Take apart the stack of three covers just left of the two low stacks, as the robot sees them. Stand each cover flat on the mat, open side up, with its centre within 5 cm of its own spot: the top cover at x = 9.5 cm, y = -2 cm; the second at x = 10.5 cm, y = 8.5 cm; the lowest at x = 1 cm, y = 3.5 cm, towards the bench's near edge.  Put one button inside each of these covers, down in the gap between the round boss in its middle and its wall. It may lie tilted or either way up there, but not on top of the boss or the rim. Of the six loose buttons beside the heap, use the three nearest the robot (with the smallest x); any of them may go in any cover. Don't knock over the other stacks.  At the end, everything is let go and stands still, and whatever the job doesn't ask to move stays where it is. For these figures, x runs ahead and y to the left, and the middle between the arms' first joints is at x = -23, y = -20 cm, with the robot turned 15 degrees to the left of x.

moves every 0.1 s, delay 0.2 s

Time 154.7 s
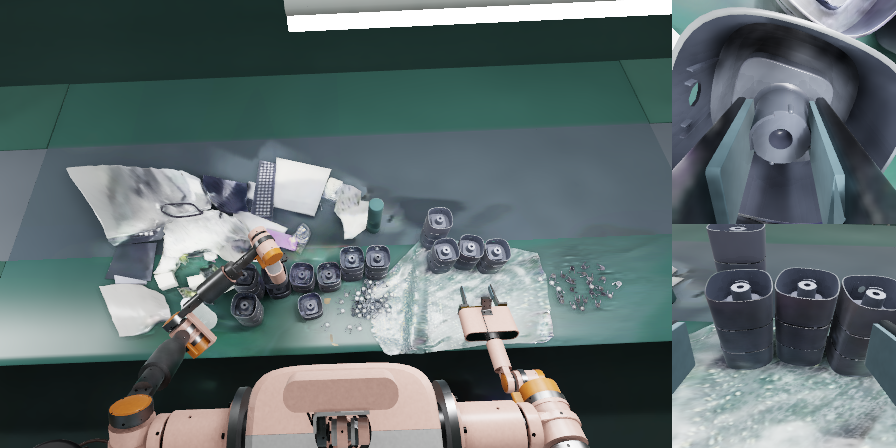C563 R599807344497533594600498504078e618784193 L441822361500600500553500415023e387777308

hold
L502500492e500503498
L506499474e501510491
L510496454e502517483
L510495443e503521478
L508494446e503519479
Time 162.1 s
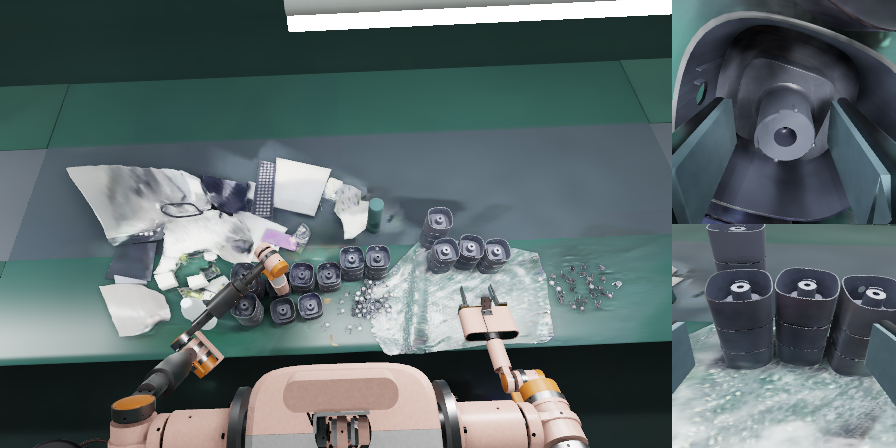C563 R599807344497533594600498504078e618784193 L441845359501600500554500416033e390787297

L500500500500500500488
L500500500500500500488
L500500500500500500488
L500494500
L500488499
L500485500
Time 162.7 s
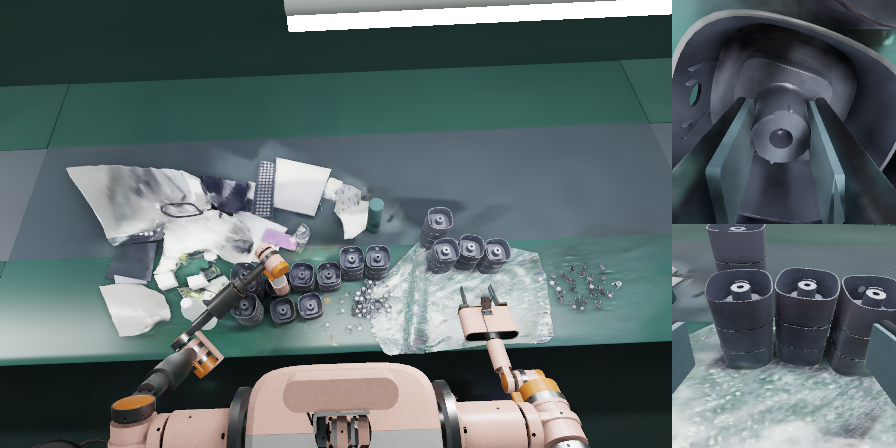C563 R599807344497533594600498504078e618784193 L441845359500600500554500416023e390787297

L501485500
L500485500
L501485500
L501485500
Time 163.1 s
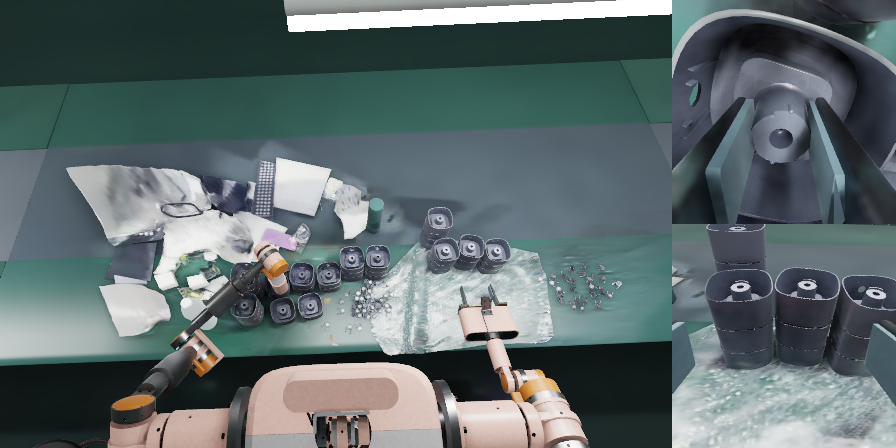C563 R599807344497533594600498504078e618784193 L441839359500600500553500415023e390786299

L501484500
L500484500e497493507
L500485500e497493507
L500485500
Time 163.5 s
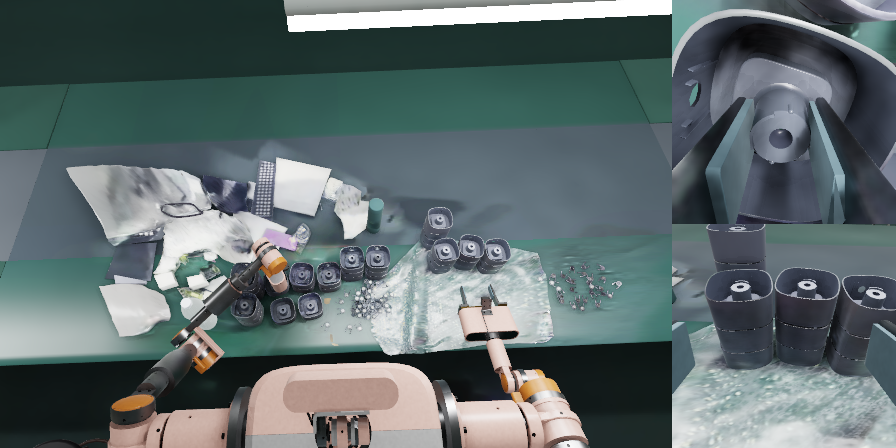C563 R599807344497533594600498504078e618784193 L441833358500600500554500416023e390785300

L501485499
L501485498
L501485498
L501485498
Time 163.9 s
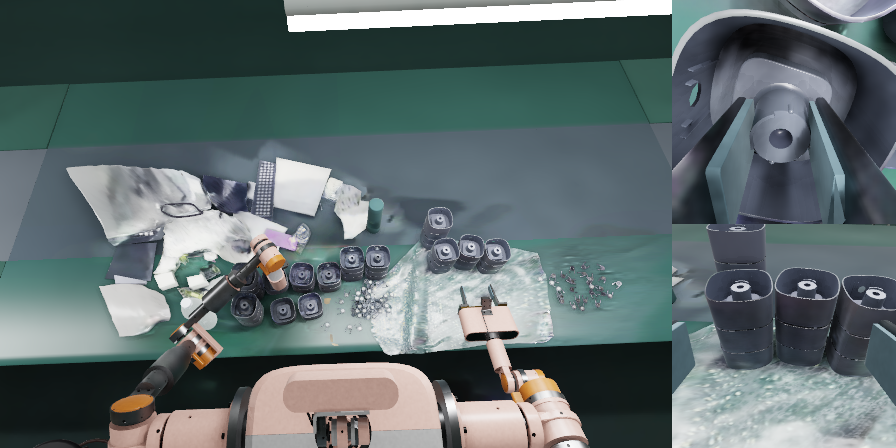C563 R599807344497533594600498504078e618784193 L441827358500600500553500415023e390783302

L501491499
L501491499
L501488497
L502485496
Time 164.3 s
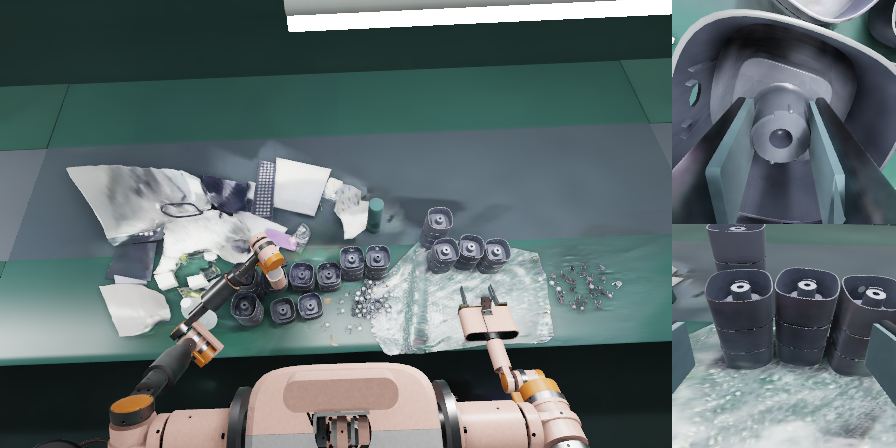C563 R599807344497533594600498504078e618784193 L441823357500600500553500415023e390782303

L502485496
L501485496
L501490498e497495505
L501496500e496496504
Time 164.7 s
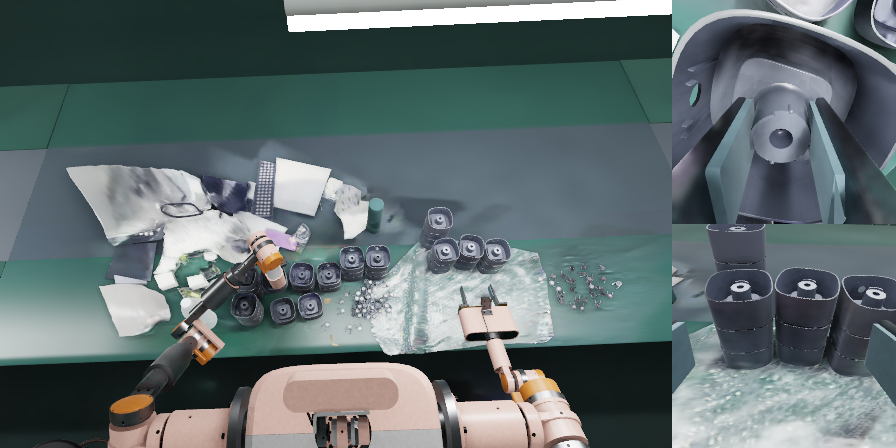C563 R599807344497533594600498504078e618784193 L442817355500600500554500416023e391781305

hold
hold
hold
L503506491500501501490e502506494
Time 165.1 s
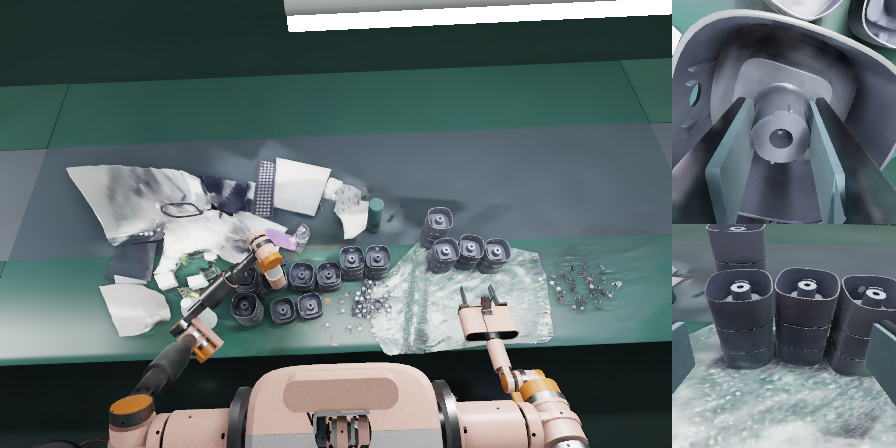C563 R599807344497533594600498504078e618784193 L442816355500600499554500416023e391782303

L510521468500502502490e509522476
L518536440e516540453
L525539419e522548435
L526531413e524543428
L523519423499499498490e521533433
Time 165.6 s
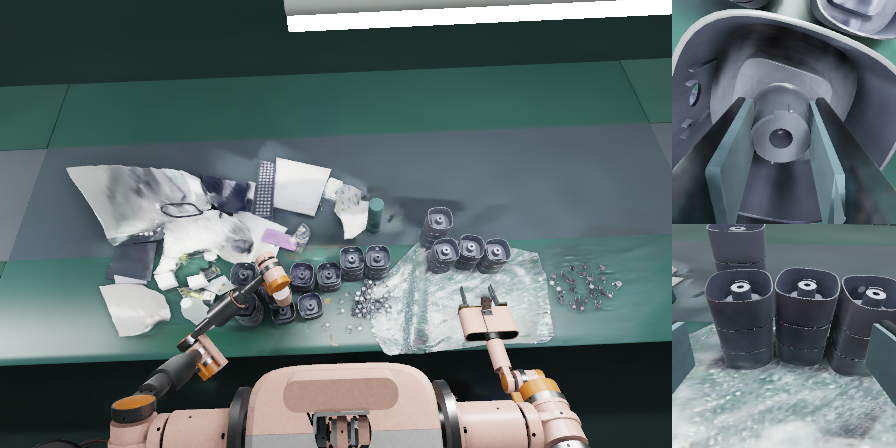C563 R599807344497533594600498504078e618784193 L448827336498600501553502415023e396791291

L515509448499498497490e514519454
L507503477e505508480
L502501494
hold
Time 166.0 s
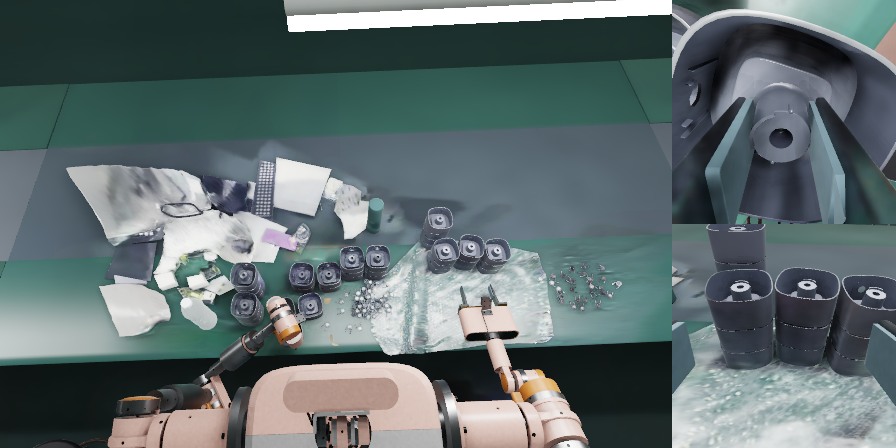C563 R599807344497533594600498504078e618784193 L456832314500600500553500415023e403802272

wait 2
L500506500
L500512500
L500514500
L499515500
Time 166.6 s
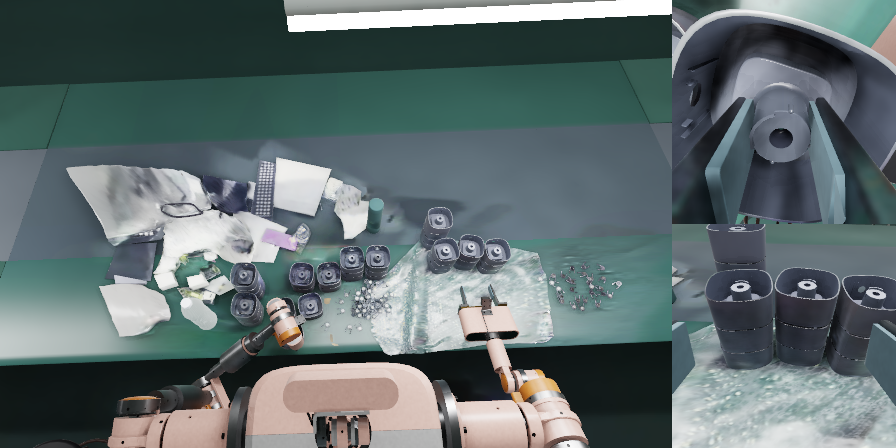C563 R599807344497533594600498504078e618784193 L456834314501600500554500416023e402802270

L499515500
L499515500
L499514499
L499512499
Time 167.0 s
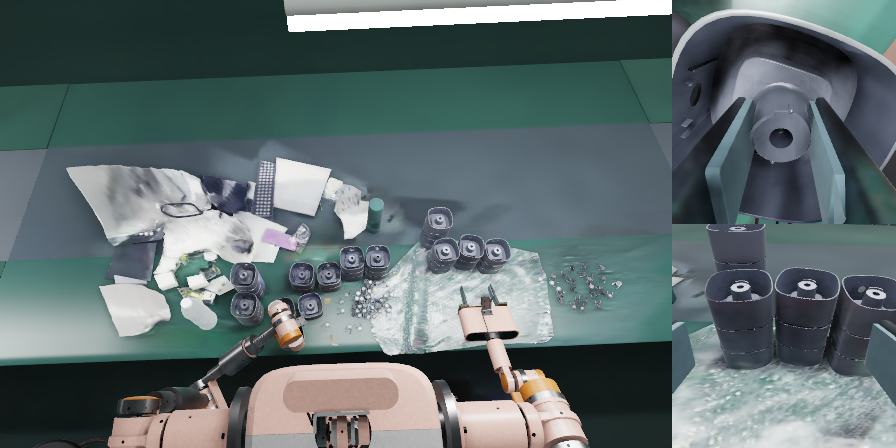C563 R599807344497533594600498504078e618784193 L456839314500600500554500416023e400803268

L500510500e502502492
L500508500e503502492
L500507499
L500504500500500500519
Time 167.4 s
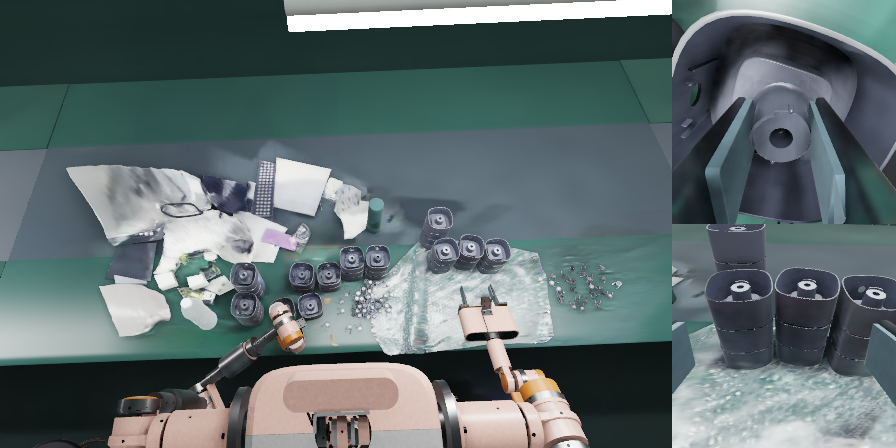C563 R599807344497533594600498504078e618784193 L456843314500600500554500416023e399803266

L500502500500500500519
L500501500500500500509
hold
hold
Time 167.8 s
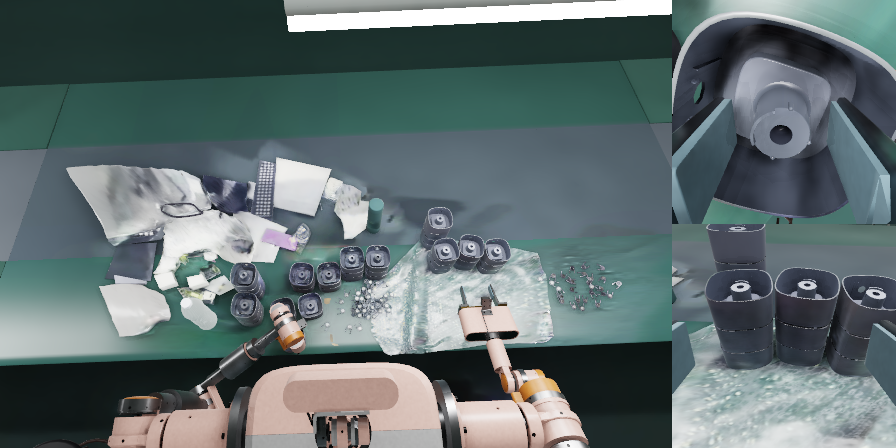C563 R599807344497533594600498504078e618784193 L456845314500600500554500416041e400804265

hold
L500494500
L500488500
L500485500
L500486500
L501488500500500500491
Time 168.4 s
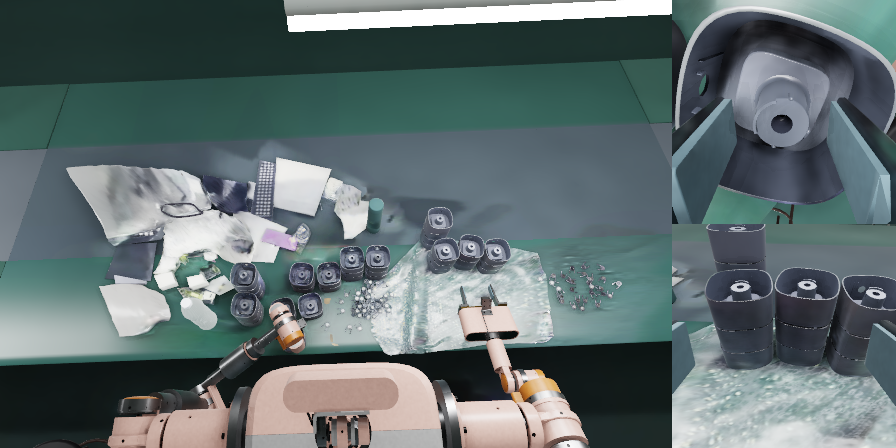C563 R599807344497533594600498504078e618784193 L456842314500600500554500416041e400804266

L501489500500500500491
L501494500
L500498500
hold
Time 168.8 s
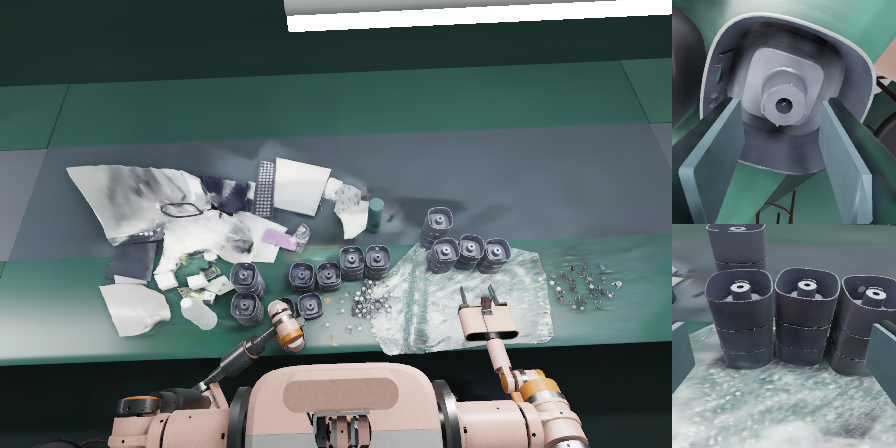C563 R599807344497533594600498504078e618784193 L456838314500600500554500416034e402803267

hold
L510501504e506498506
L533502513499498499500e519493521
L556502522499495499500e534485536
L567500526500495500500e541478543
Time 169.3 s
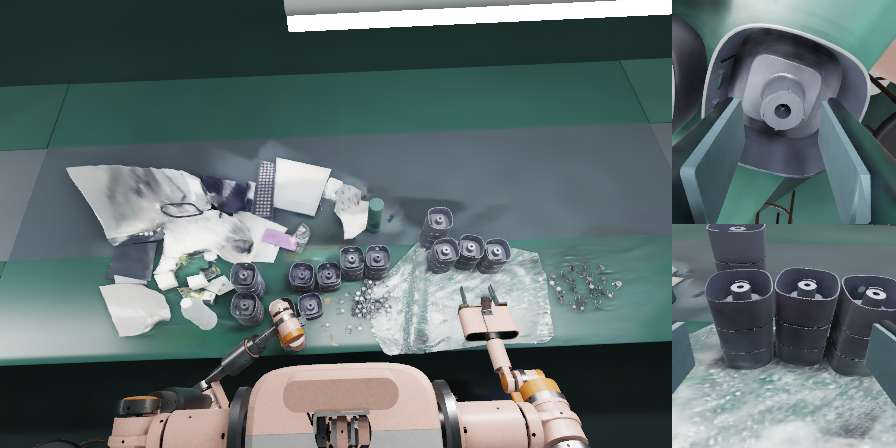C563 R599807344497533594600498504078e618784193 L461838316500600499556499417033e406801272

L561498523501496501500e539476539
L541497516501497501500e527481527
L518498507e512491512
L504499502
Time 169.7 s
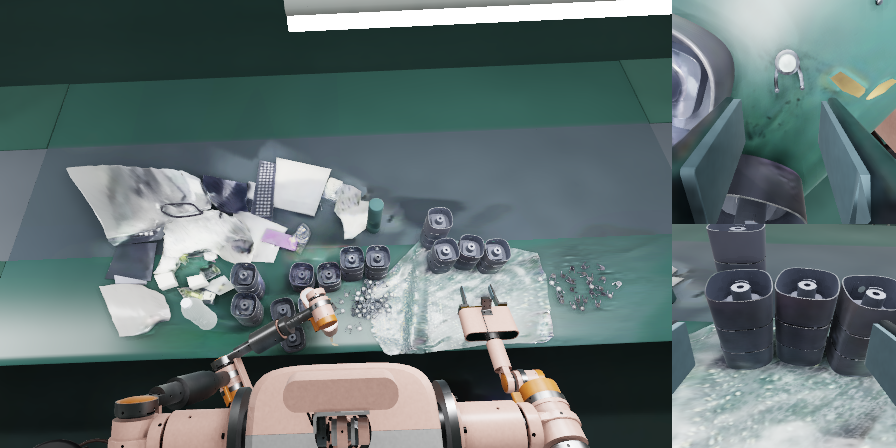C563 R599807344497533594600498504078e618784193 L482838325501600500561499421033e417795284

hold
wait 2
L500511500e498503496
L499533500e493507490
L497539499e492508488
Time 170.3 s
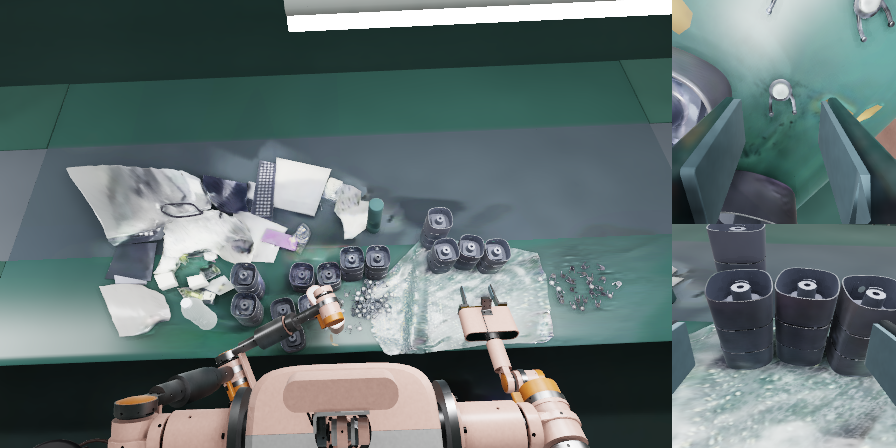C563 R599807344497533594600498504078e618784193 L485839326500600500562500421033e419794286

L496523498e495505493
L498506499
hold
hold
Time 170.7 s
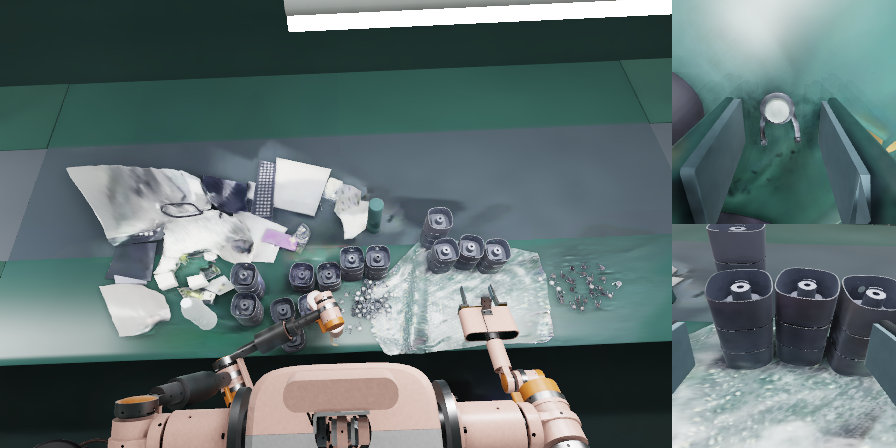C563 R599807344497533594600498504078e618784193 L484849325500600499562500421033e418796283

hold
L500503501e500500500
L501508501e499501499
L500509501e499501499
L499505501e499501499
hold
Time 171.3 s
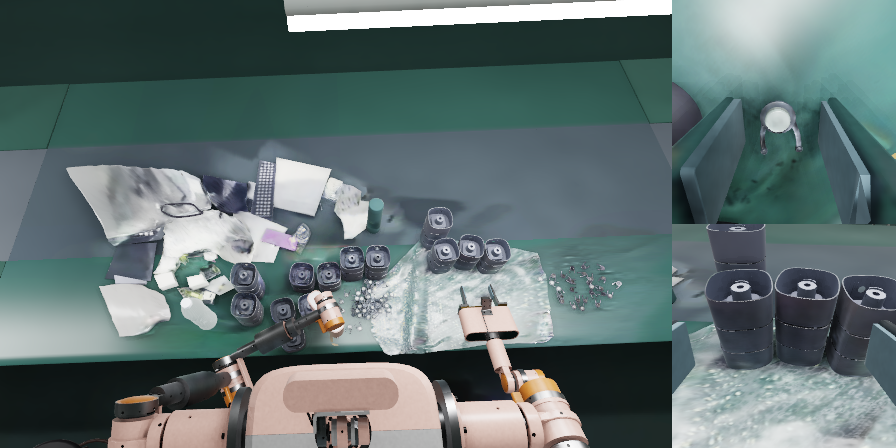C563 R599807344497533594600498504078e618784193 L484851326500600500562500421033e417796283

hold
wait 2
L500502500
L500504500
L500503499500499500474
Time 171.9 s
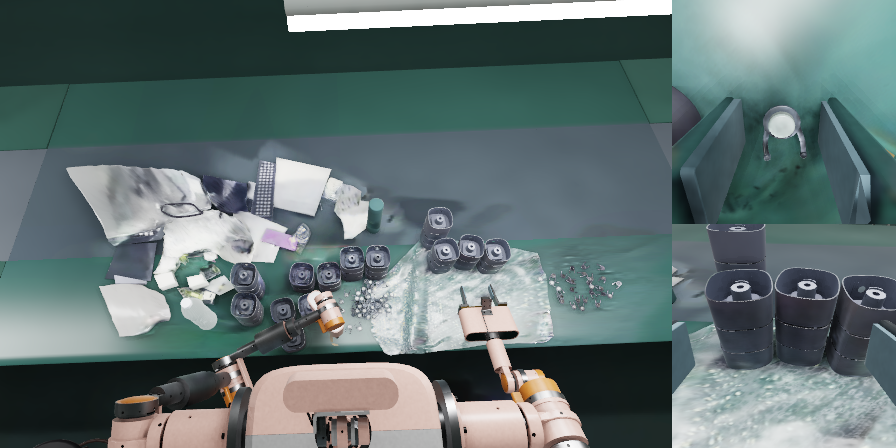C563 R599807344497533594600498504078e618784193 L484851326500600500562500421033e417796283

L500501500500499500474
L500500499500500500488
L500501499500500500488
L500501499499500500488
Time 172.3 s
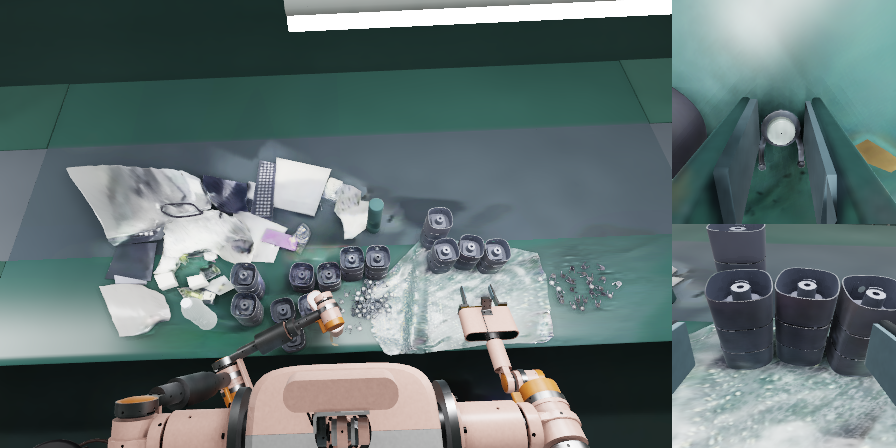C563 R599807344497533594600498504078e618784193 L484852327500600501562500422020e417796283

L500494499499500498490
L500488499500500497490
L500486500500500497490
L501485500500500497490
L501485500500500496490
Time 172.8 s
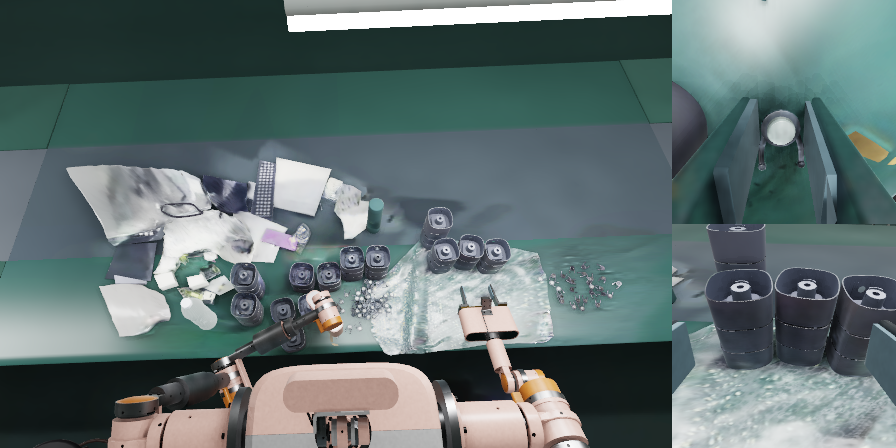C563 R599807344497533594600498504078e618784193 L484849326503600500562498422020e416796283

L500490500
L499490501500500498490
L500487501500500497490
L501485500500500496490
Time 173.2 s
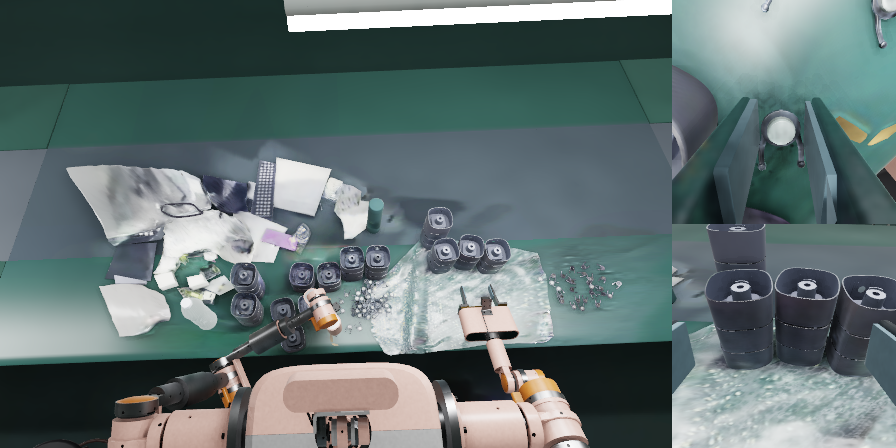C563 R599807344497533594600498504078e618784193 L484844326507600500562495422020e415796283

L500485500500500496490
L500485500501500497490
L500490500
L500496501
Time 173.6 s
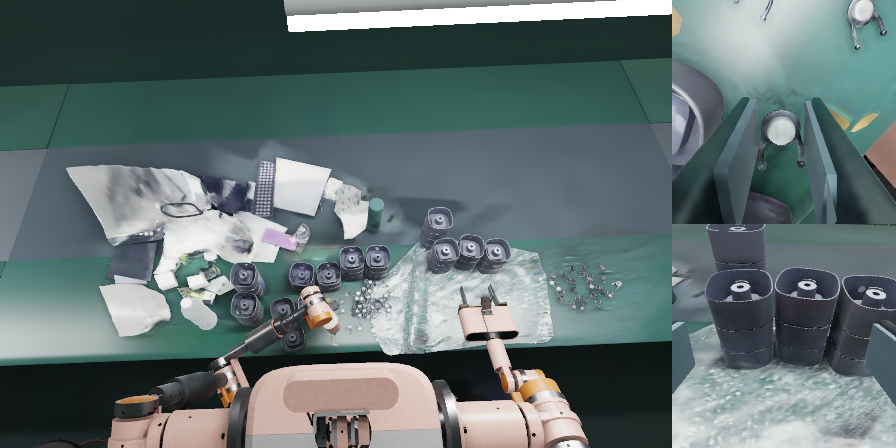C563 R599807344497533594600498504078e618784193 L485839326512599500562493422020e414796283

hold
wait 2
L470502510500500503490e481499506
L413502528499500510490e447495516
L397498534500499513490e439492519
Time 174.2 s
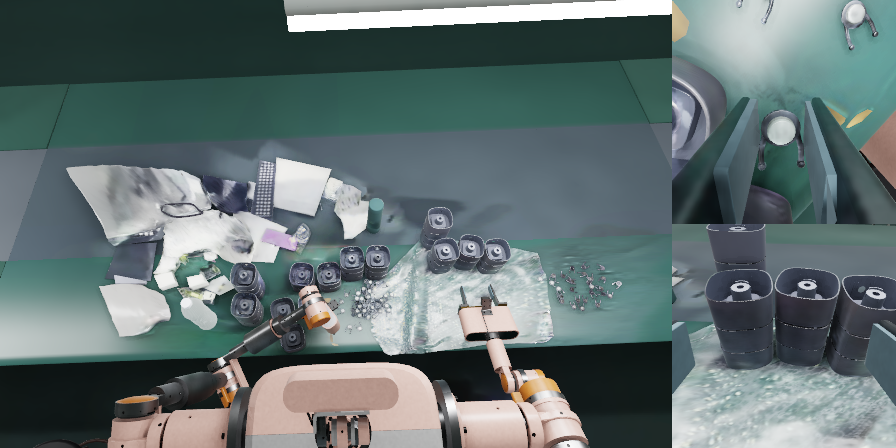C563 R599807344497533594600498504078e618784193 L481838327512599500561493421020e410796284

L440497521501498508490e465494511
L485498505
L500500500
hold
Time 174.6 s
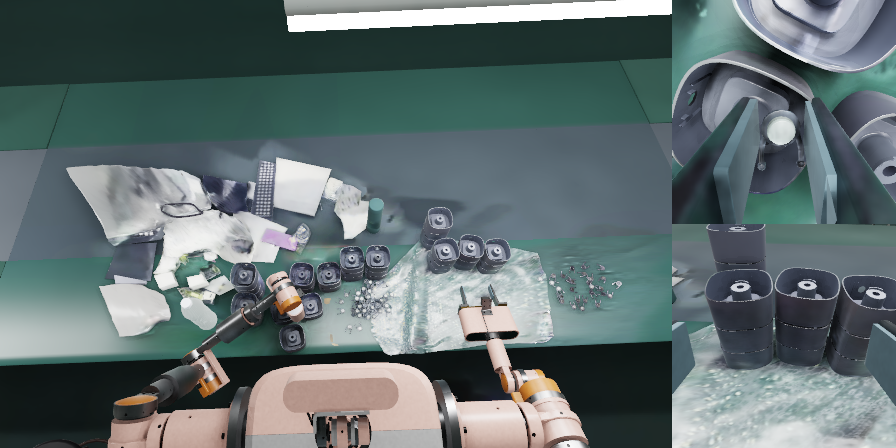C563 R599807344497533594600498504078e618784193 L454837335499600500563500422020e396794288

hold
L500503499
L500505499
L500506499
L500506499
L500505499
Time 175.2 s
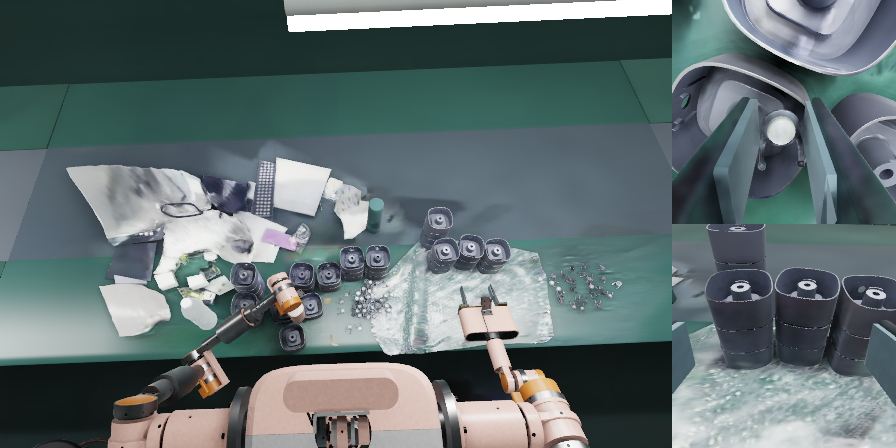C563 R599807344497533594600498504078e618784193 L455838334500600500563500422020e396794287

L500505500
L500504500
L499502500500500500525
L500501500500501500525
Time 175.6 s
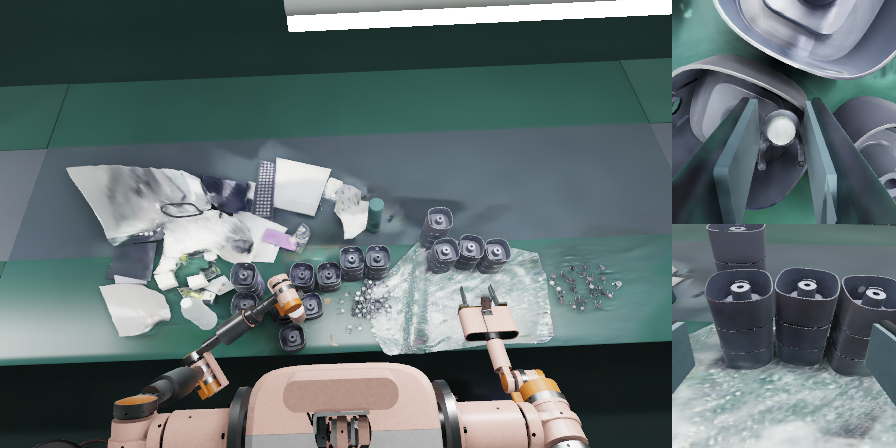C563 R599807344497533594600498504078e618784193 L455840334500600500563500422020e396795287

L500501500500500500513
hold
hold
hold
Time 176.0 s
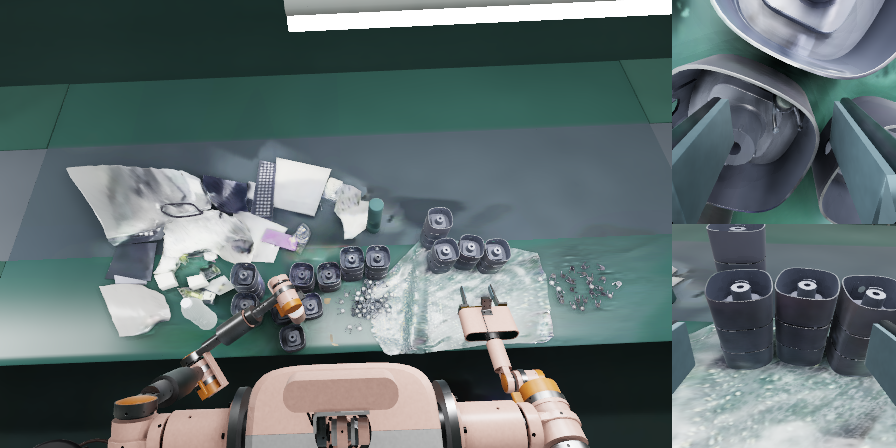C563 R599807344497533594600498504078e618784193 L455840334500600500562500422044e395795286

L500494500
L500488500
L500489500
L501494501
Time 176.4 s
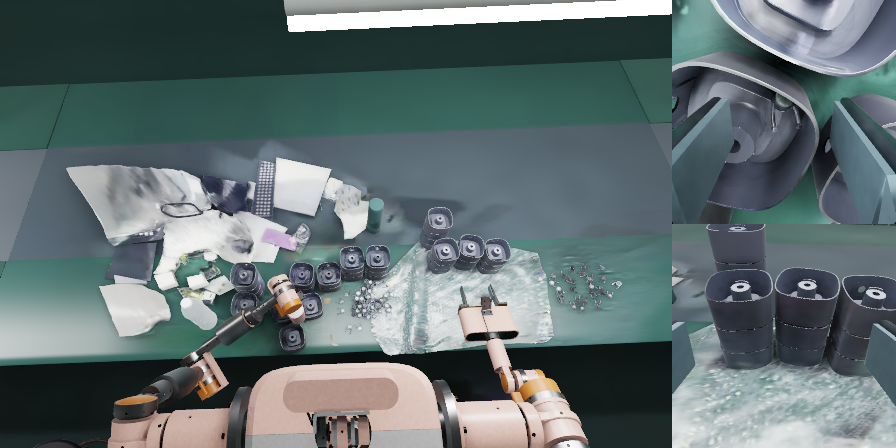C563 R599807344497533594600498504078e618784193 L454839334500600500562500422044e396795286

hold
hold
hold
hold
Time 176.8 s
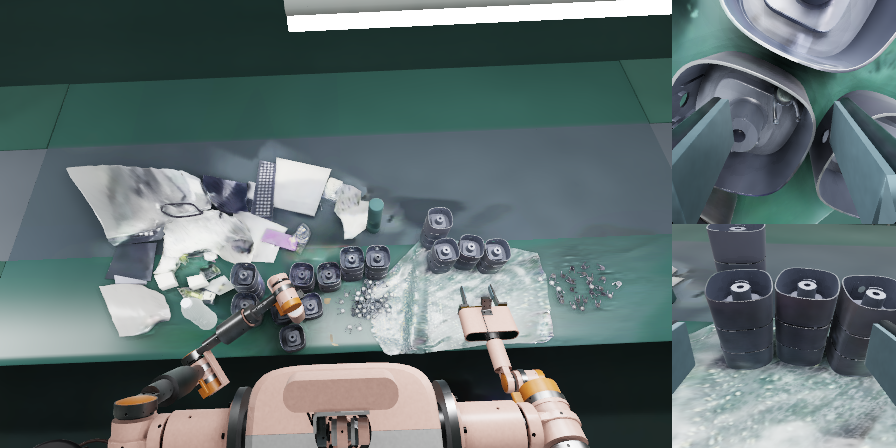C563 R599807344497533594600498504078e618784193 L454837334500600500562500422044e399794288

L515502497500505499500e508500501
L552504488500516496500e530498505
L592503478500527494500e554494508
L612497470502533494500e568488509
L604492469503531494500e564485507
L570492477503521496500e544487503
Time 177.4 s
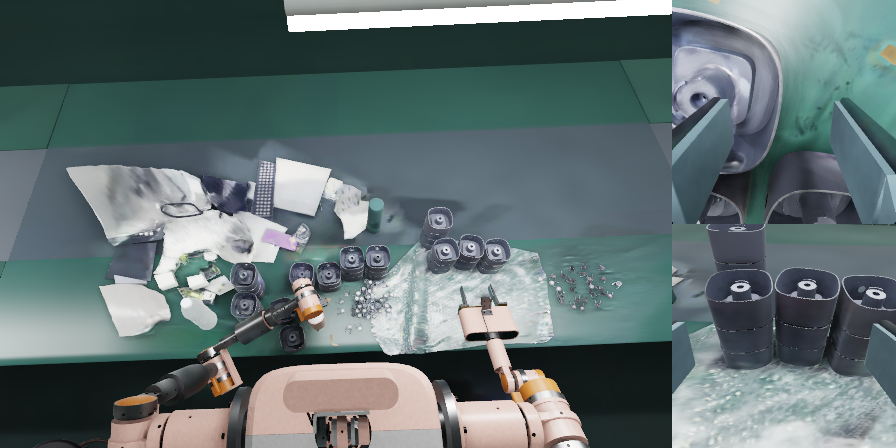C563 R599807344497533594600498504078e618784193 L485838327506600499533497406044e411792290

L529496490502508499500e519494501
L506499498
hold
hold
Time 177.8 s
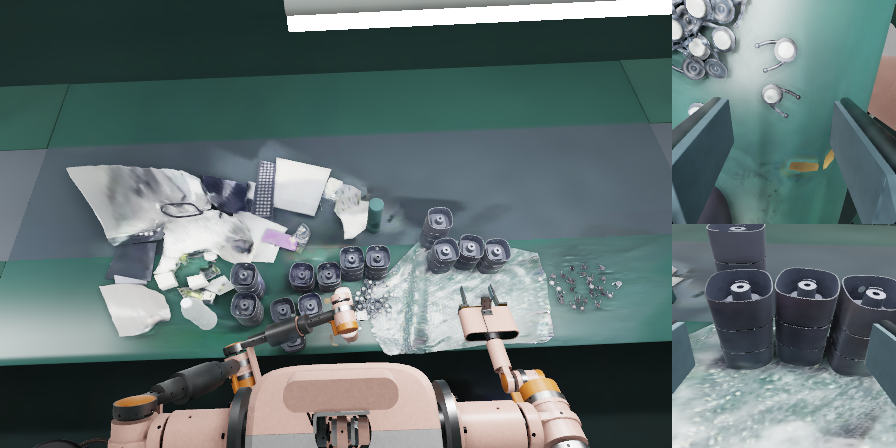C563 R599807344497533594600498504078e618784193 L504836322510599501515499401044e425789291

hold
L500513501e499504494
L500537501e498512482
L498544499499501500500e498513479
L497526497e498508487
L498507498
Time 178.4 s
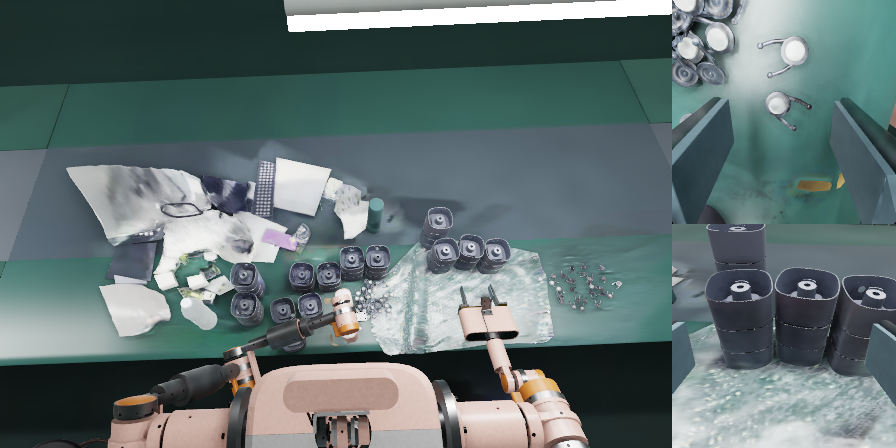C563 R599807344497533594600498504078e618784193 L503844323510599501514500401044e425791288

hold
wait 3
L501503500e499500502
L502508500e496499505
L501509500e496498505
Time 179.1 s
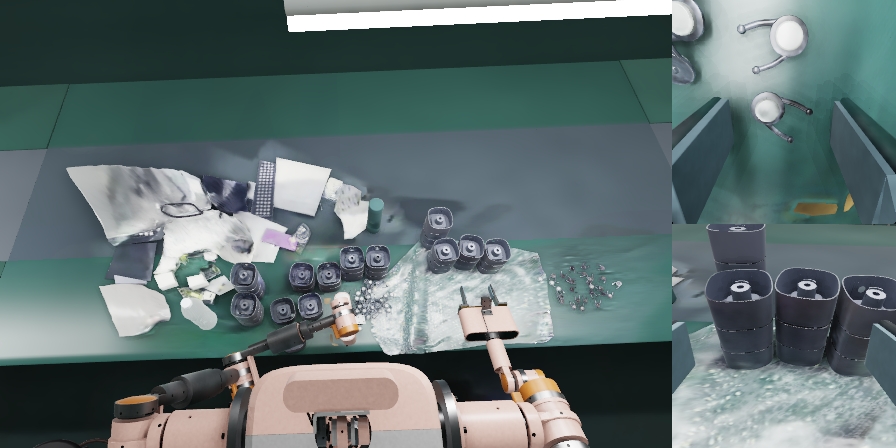C563 R599807344497533594600498504078e618784193 L503849322510599500514499401044e424793286

L499506500e497499503
L500502499
hold
hold
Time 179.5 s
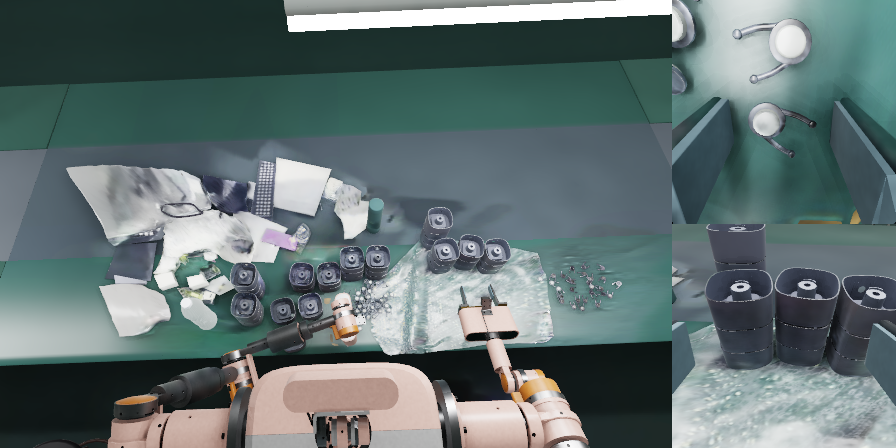C563 R599807344497533594600498504078e618784193 L503851322510600500514499401044e424792287

hold
L500502500
L500504500
L500503500500500500463e503504491
L500501500500500500463e504504491
L500501498500500500479
L500501498500500500479
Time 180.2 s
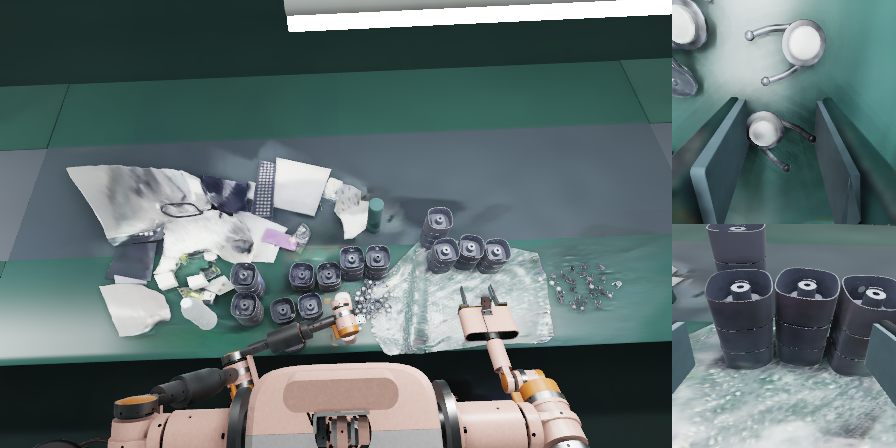C563 R599807344497533594600498504078e618784193 L503852324510599502514500401029e424793286

L500501498499500500479
L500494498499500498490
L501488499500500496490
L501486500500500495490
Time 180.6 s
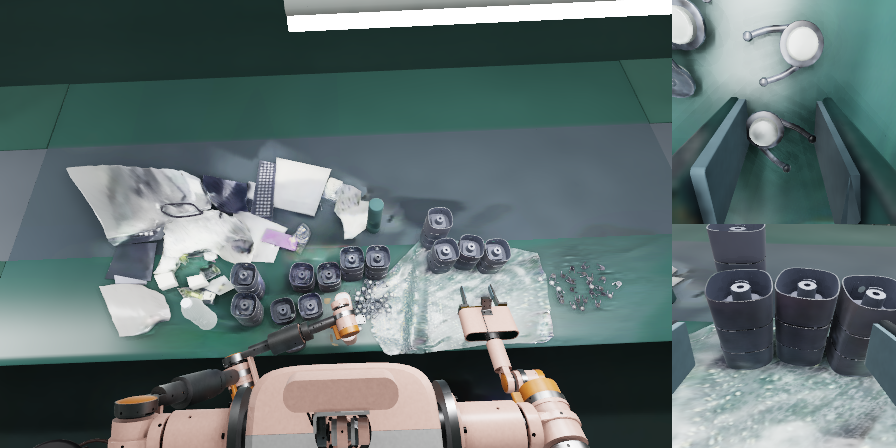C563 R599807344497533594600498504078e618784193 L503851323511599501514500401029e424793285

L500489500500500496490e499505491
L499495500e502504491
hold
hold
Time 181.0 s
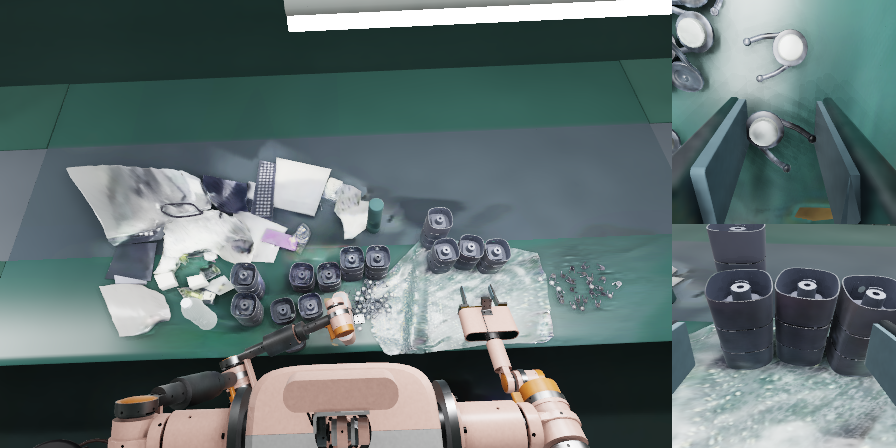C563 R599807344497533594600498504078e618784193 L503848322516599501514499401029e423795283

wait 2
L492497499500500501490e497502498
L471491494500501504490e488507491
L446484489500501506490e477512483
L427479484500500508490e469515477
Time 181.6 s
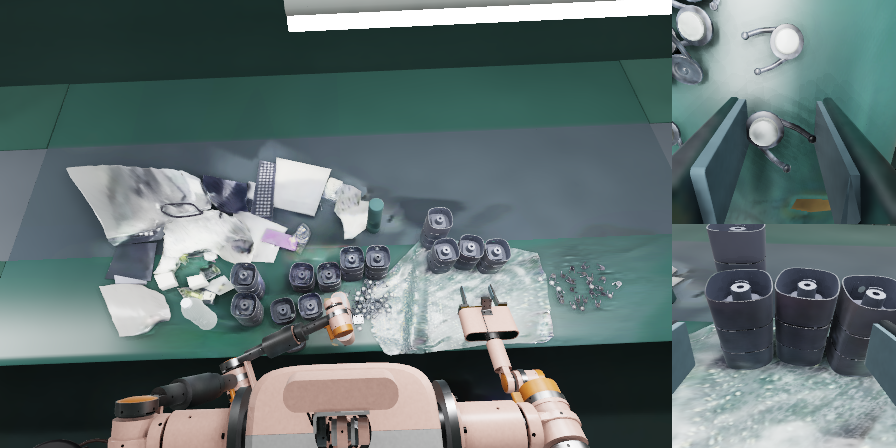C563 R599807344497533594600498504078e618784193 L499845321514599501513499401029e420796280

L420477480500499509490e467515475
L428479481499499508490e471512478
L452486486499499505490e481507485
L480494494e491503493
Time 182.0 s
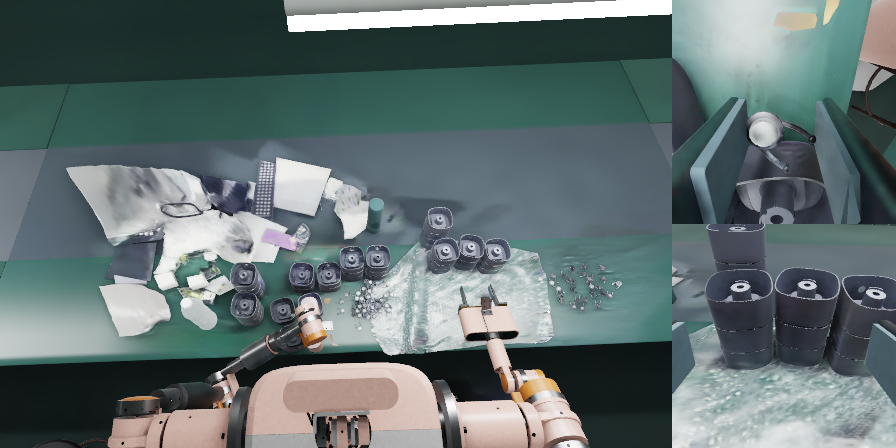C563 R599807344497533594600498504078e618784193 L469837313501600500513499401029e411801273

L495499498
hold
hold
hold
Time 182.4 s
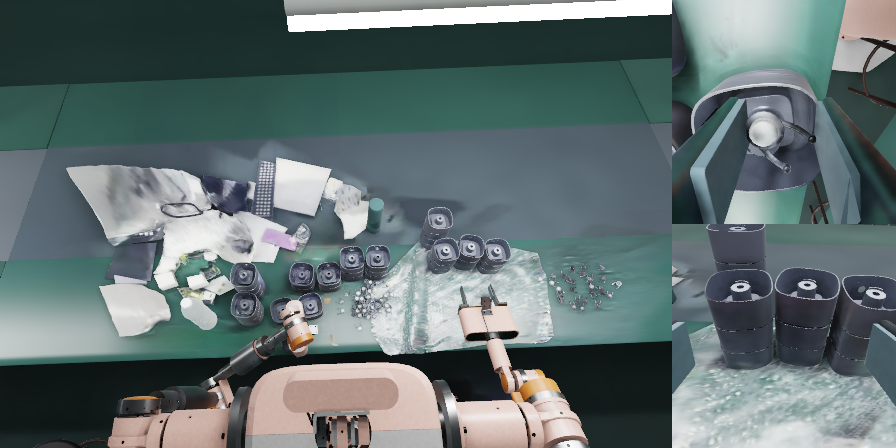C563 R599807344497533594600498504078e618784193 L464835311500600499514499401029e408802270

L500504500
L500507501
L499508500
L499508500
L499507500
L500506500
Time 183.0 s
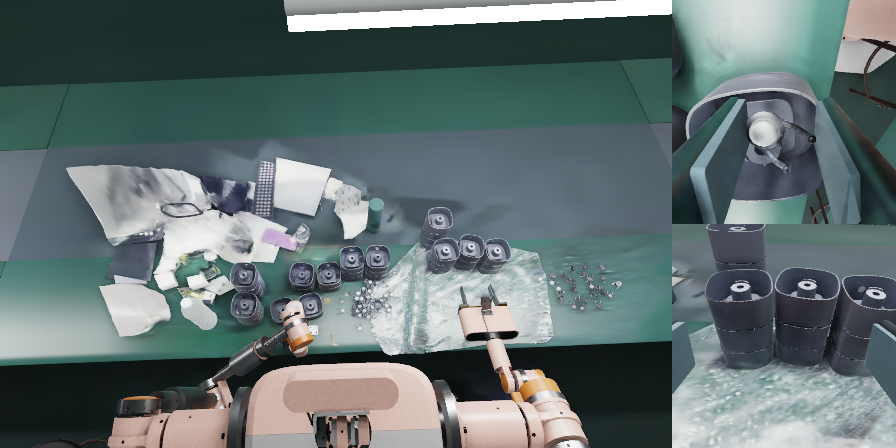C563 R599807344497533594600498504078e618784193 L464837311500600499514499401029e407802269

L500506500
L500505500
L499504500e502502493
L499503500e503502493
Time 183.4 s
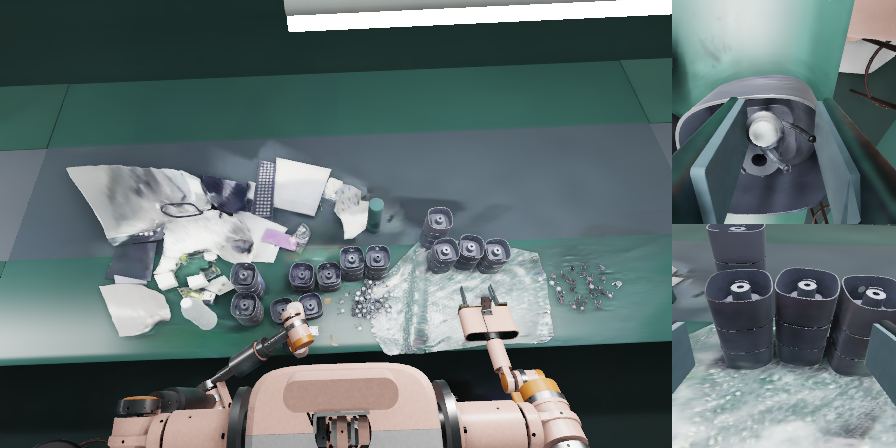C563 R599807344497533594600498504078e618784193 L464840311500600499513499401029e406803268

L500502499500499500514
L501501500500500500510
hold
hold
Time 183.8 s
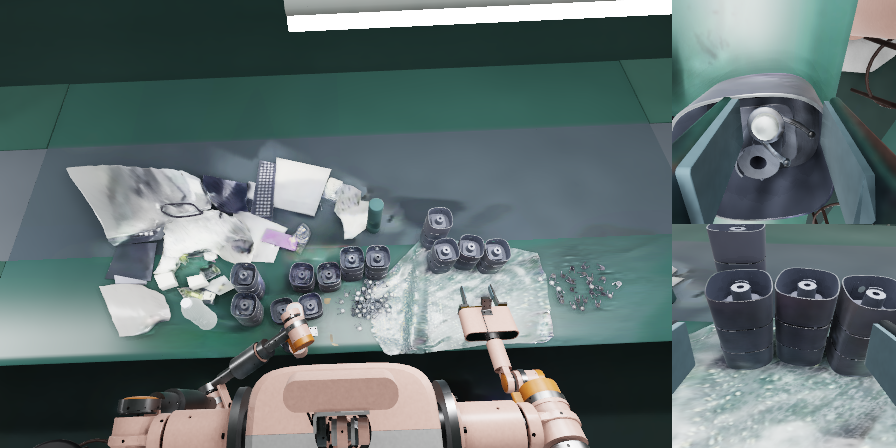C563 R599807344497533594600498504078e618784193 L463841311500600499514500401038e407803267

hold
hold
hold
L500494500
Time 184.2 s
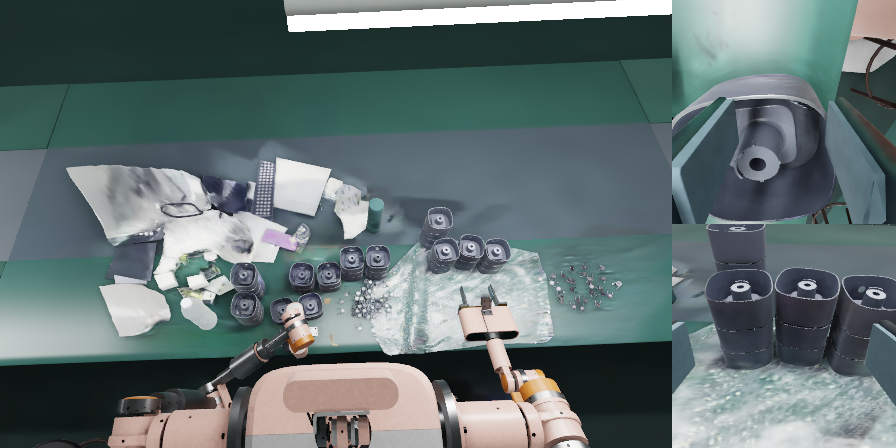C563 R599807344497533594600498504078e618784193 L463841311499600499514499401039e407803267

L500488500
L500489500
L500495500
hold
hold
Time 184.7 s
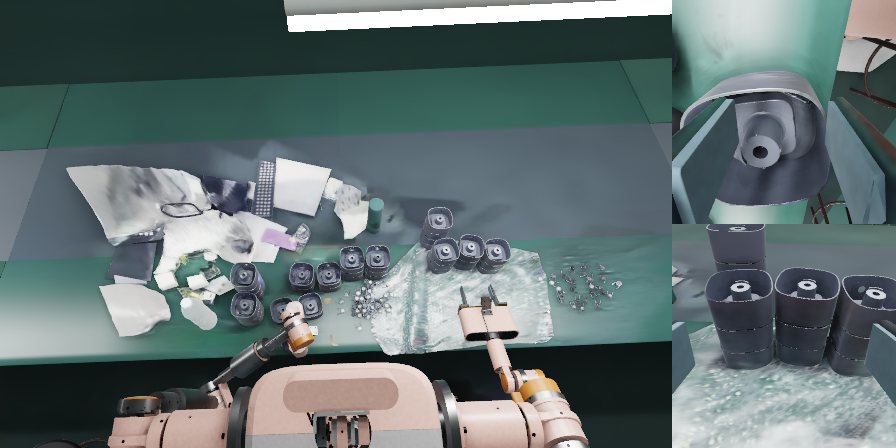C563 R599807344497533594600498504078e618784193 L464838311500600499513499401039e408803268

hold
L497496504e497499505
L486486514499499500500e490495518
L472472526498498500500e480488535
L462458535e472481548
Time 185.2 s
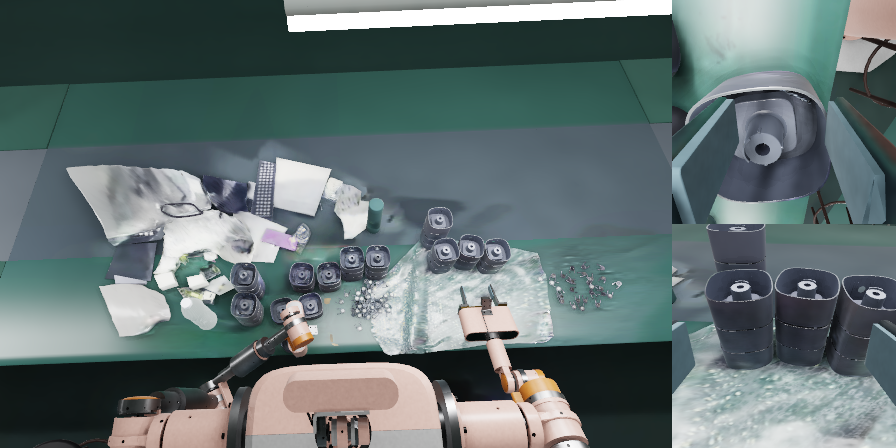C563 R599807344497533594600498504078e618784193 L463836312500600499513499401039e406802270

L456446540e468473554
L454439538e467468553
L457440532502500500500e469467547
L465449524503501500500e475470536
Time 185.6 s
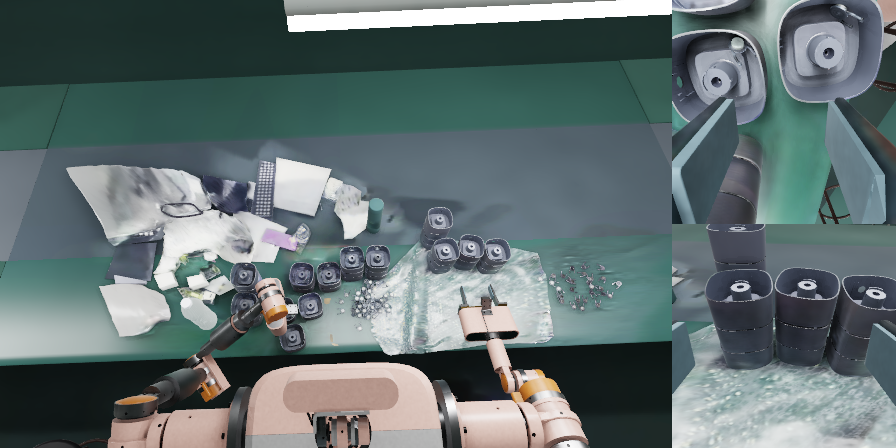C563 R599807344497533594600498504078e618784193 L447819325500600496515496401039e396794287

L478467515e484480522
L491485506e493491509
L498497501
hold
